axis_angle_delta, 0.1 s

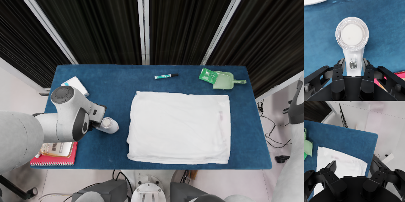R 350 -495 305, 0 0 -100, -97 -24 0, 85. L 384 278 73, 0 0 -100, -98 19 0, 41. Camera 189 -5 858, 38 1 -93, 5 -100 1

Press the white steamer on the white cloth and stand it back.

right gripper: 8.5
left position: -0.4 0.0 0.1; rotation: -0.06 0.99 0.12 0.4; gripper: 6.8
